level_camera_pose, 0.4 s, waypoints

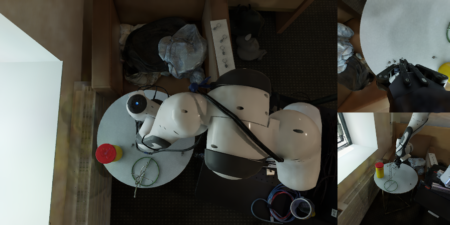R -113 1038 136, -2 100 -1, -47 -1 -88, 12. Camera 1011, 0 99 15, 100 0 0
R472760284498600499453499412012

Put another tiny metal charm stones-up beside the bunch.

R460764299500600500450500413000
